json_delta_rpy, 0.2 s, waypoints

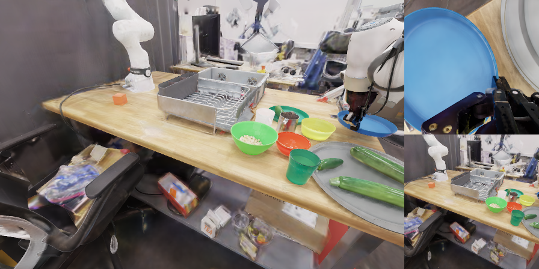R 508 -271 70, -11 -36 -93, -11 93 -35, 3. Camera 263 485 390, 75 -38 -54, -45 -89 1

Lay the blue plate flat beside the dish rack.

{"arm": {"position": {"x": -8.8, "y": 2.5, "z": 15.5}, "rotation": {"roll": -0.3, "pitch": 1.7, "yaw": -0.1}, "grip": 0.00}}
